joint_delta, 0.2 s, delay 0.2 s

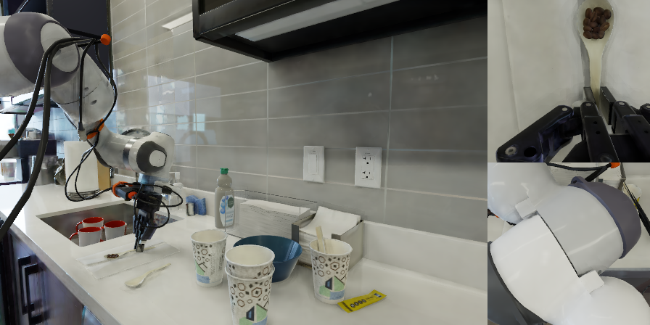R joints 42 33 -12 -95 17 115 32, 510 365 18, -26 3 -97, 14 99 -1, 9. Camera 101 -420 350, 75 66 -9, 66 -75 -1

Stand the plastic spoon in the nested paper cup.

R503477496508493470508491
